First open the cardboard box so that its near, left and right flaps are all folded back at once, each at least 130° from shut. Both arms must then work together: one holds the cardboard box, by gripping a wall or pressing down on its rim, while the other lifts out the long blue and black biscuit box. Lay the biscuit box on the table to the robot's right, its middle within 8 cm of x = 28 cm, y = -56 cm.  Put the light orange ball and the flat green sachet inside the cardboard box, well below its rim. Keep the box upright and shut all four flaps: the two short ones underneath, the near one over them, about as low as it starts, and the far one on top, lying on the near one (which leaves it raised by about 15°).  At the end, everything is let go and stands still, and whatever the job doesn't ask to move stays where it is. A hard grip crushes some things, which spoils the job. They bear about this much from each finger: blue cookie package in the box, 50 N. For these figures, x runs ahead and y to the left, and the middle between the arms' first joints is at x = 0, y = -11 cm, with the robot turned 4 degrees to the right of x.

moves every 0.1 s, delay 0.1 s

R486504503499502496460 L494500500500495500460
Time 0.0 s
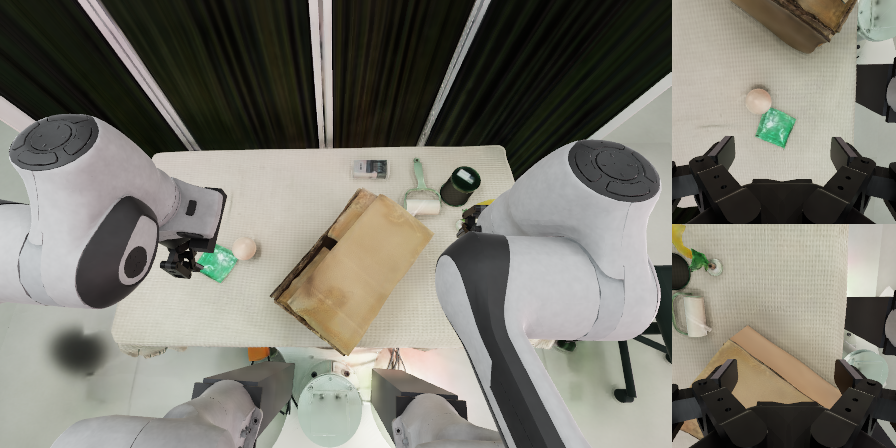C569 R561641287501600502497502400085e554558168 L439640297498600503489503401085e430559177

R473509506498504492460 L489500500500489500460
R463512508498504489460 L485500500500487500460
R478507506499503494460 L492500499500493500460
R482505505499503494460 L493500499500493500460
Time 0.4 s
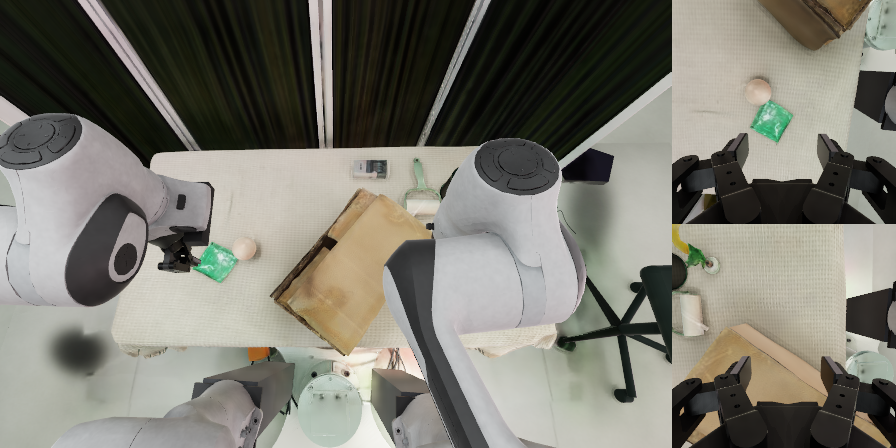C569 R549645289512599499492500400052e552556173 L434640297498600503503503400052e432559176

R477506506498504493460 L490500499499489499460
R464511508497505490460 L485500499499487499460
R477507507498503494468 L491500500500492499468
R482505506498503494478 L493500501500492500478
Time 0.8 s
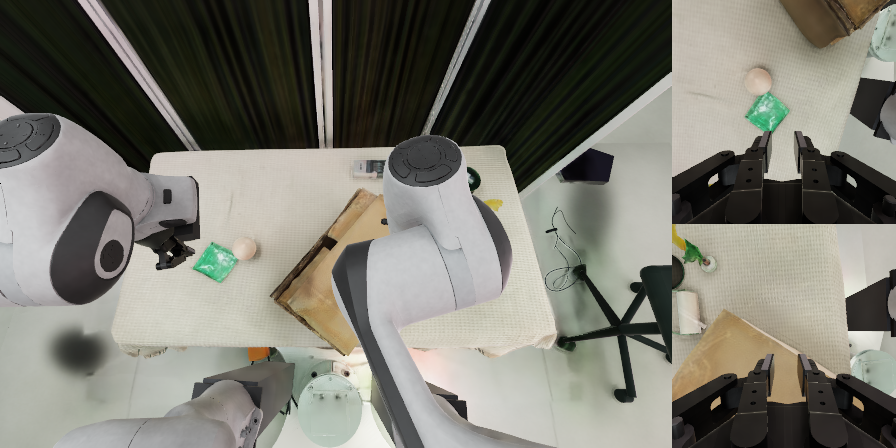C569 R538648292522597496487498401013e549554181 L430640296498600502518502402012e433559177

R477506505498504492488 L491500501500489500488
R463511507497505489500 L486500500499488500500
R476507506498503493500 L491500500500493500500
R483504507498503494500 L493500501500492500500
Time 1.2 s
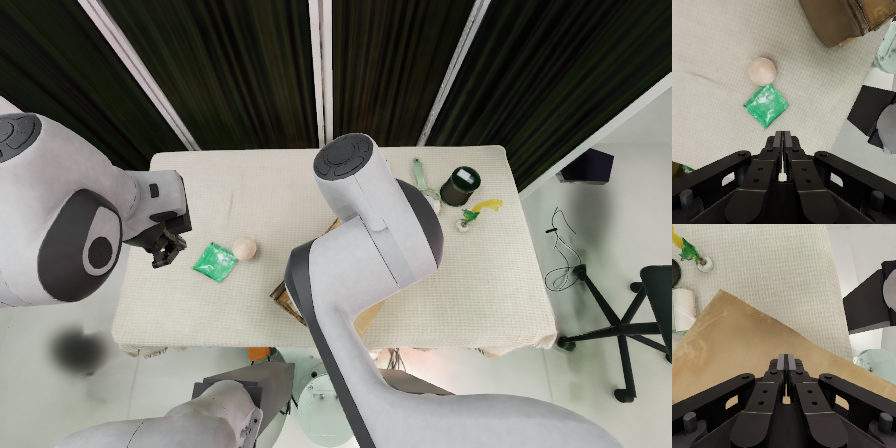C569 R527652294533594491482497402001e546552193 L426640296498600501532502405001e435559177

R478505507499504492500 L491500501500489500499
R463511507498505490499 L486500500499488500499
R476508506498503494499 L491500501499493500499
R483504507498503494499 L492499501500492499499
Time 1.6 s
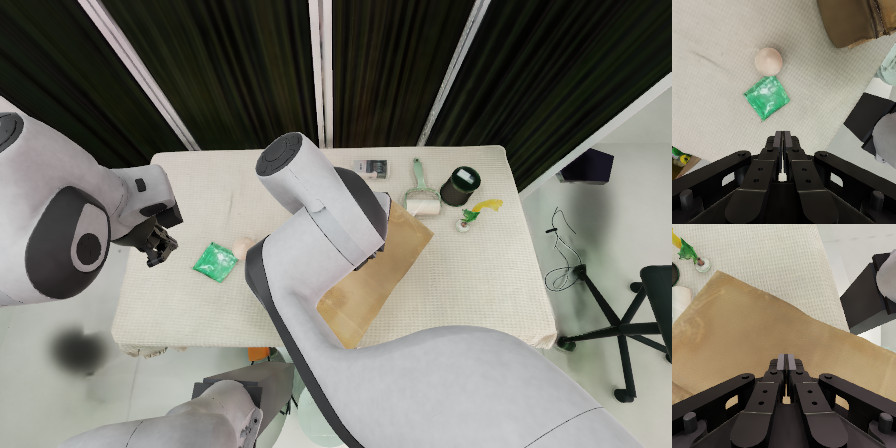C569 R517655296541590487476497403001e545551208 L421641297498600501545502411001e437558178

R477505507499504492499 L490499500500489499499
R462511507497505490499 L486500500500487499499
R476508506498503493499 L492500500500492500499
R482504508498503493499 L494500501499493500499
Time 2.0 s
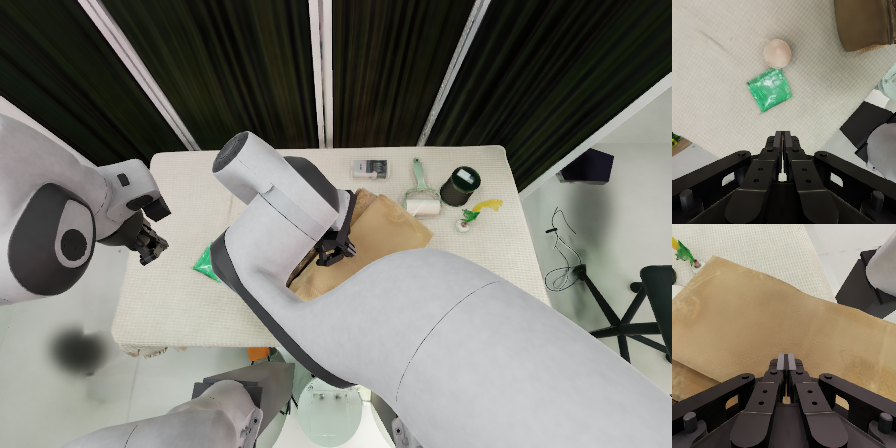C569 R507659298550585482471497404001e543554225 L417640296499600501558501418001e439558179

R475504506499504492499 L490500501499489500499
R464509506498504491499 L486500501499488500499
R476509507498503494499 L491500501500493500499
R486502506499503495499 L495500501500494500499
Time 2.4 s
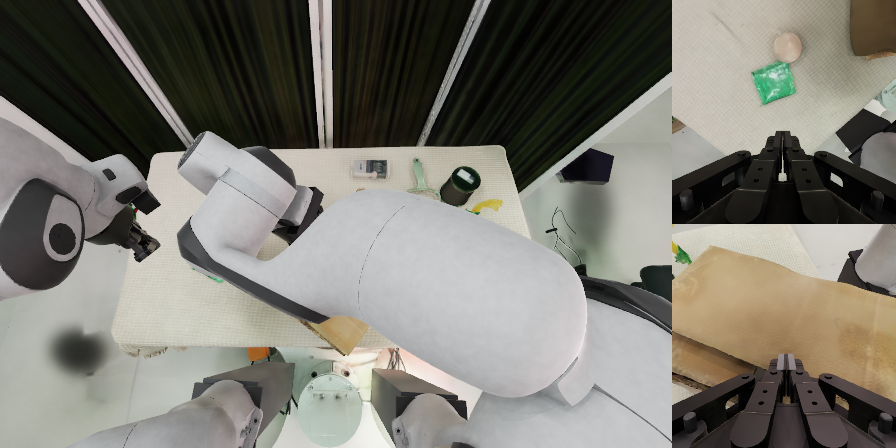C569 R497662300558579478466498406001e540561241 L413640297499600500569501427001e440557181

R486499504499503495499 L495500500500493500499
R482504503499502495499 L493500500500494500499
R486507505499502496499 L495500501500496499499
R491502505499501497499 L497500502500496499499
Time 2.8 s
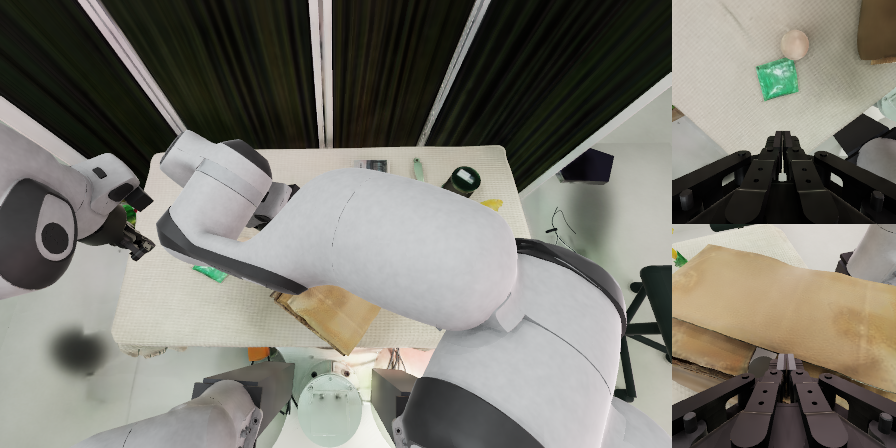C569 R491663301561575475463499407001e536567249 L411640296499600500574501433001e441557181

R492499503499501497499 L497500501500497500499
R492502501500501497499 L497500501500497500499
R493503502 L497500501
R494502503499501498499 L497500501500497500499
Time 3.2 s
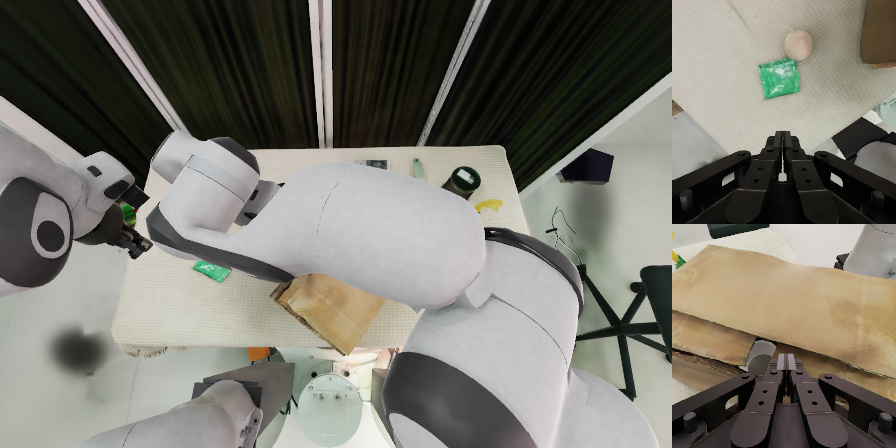C569 R488664302564573474462500408001e533571253 L410640296500600500577500436001e441557182

R493501503499502498499 L497500501
R495502502 L498500501
R498501501
hold
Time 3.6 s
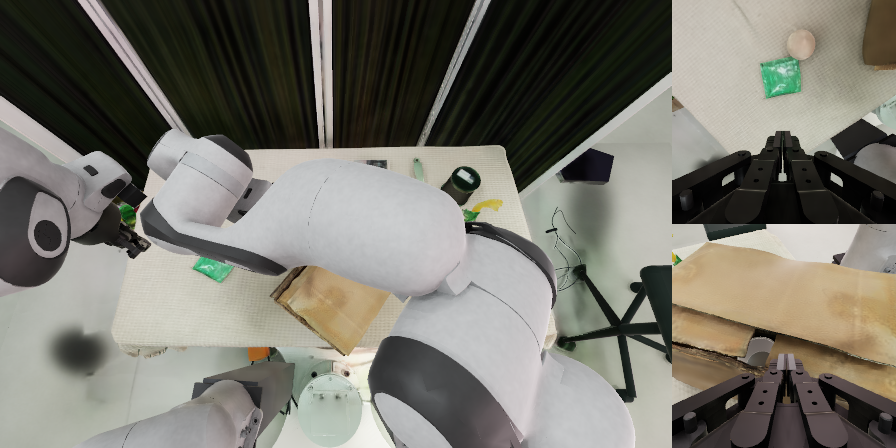C569 R486664303564571472460500408001e531573255 L409640297500600500578500438001e441557182

hold
hold
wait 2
R508509494
R515517488
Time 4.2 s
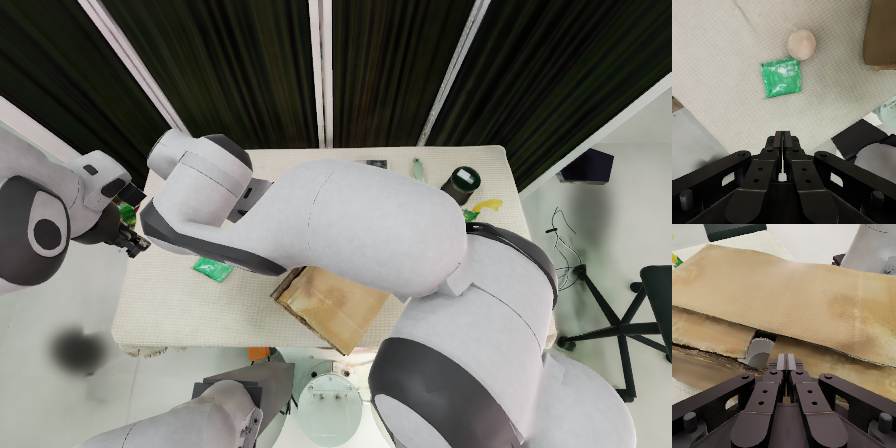C569 R487664302565571472461500408001e532572254 L409640297500600500578500438001e441557182

R519522487
R516518491
R514515494
R514515494
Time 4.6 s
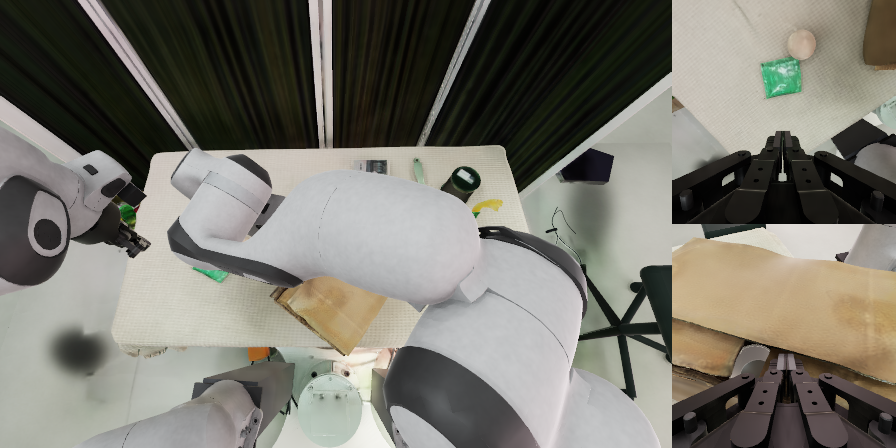C569 R494672298565571472461500408001e535569252 L409640297499600500578500438001e441557183

R513493493
R510469493
R511453490
R514456486500499500499
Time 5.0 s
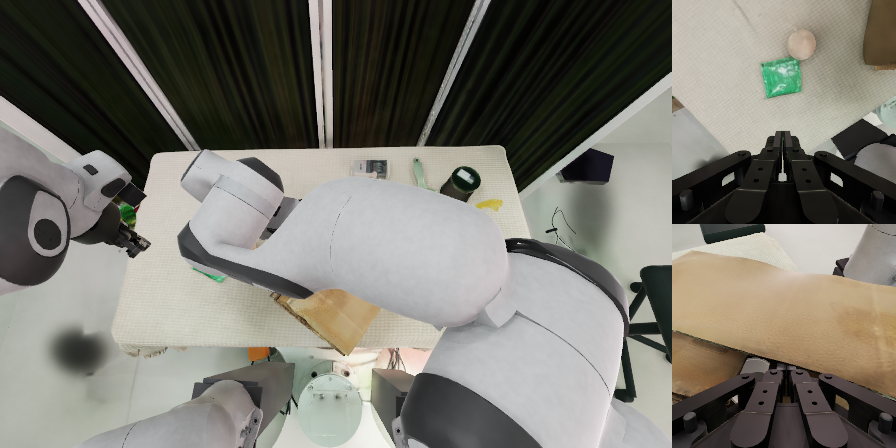C569 R499663295565571473461500408001e538564244 L409640297499600500578500438001e441557183

R523464481500496500499
R528462478500493500499
R534463473500491500499
R536469471500489500499
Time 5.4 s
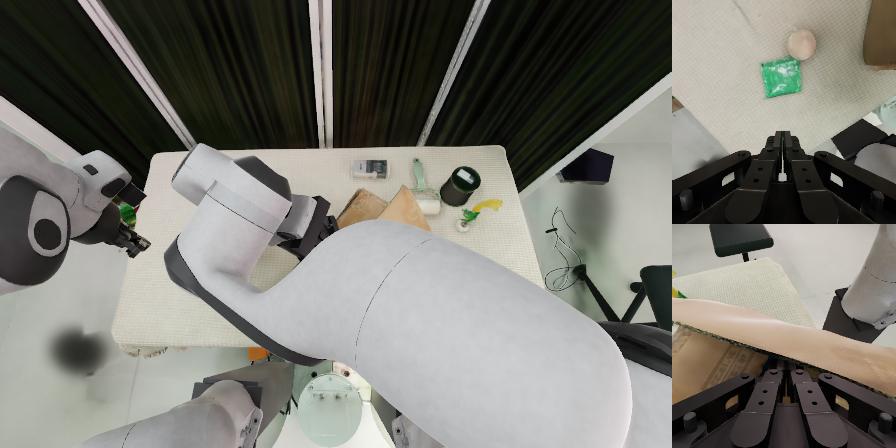C569 R510646287567571478469500405001e542555223 L409640297500600500578500438001e441557183

R534484474500489501499
R530492477501490501499
R527495479500491501499
R517497487500495500499
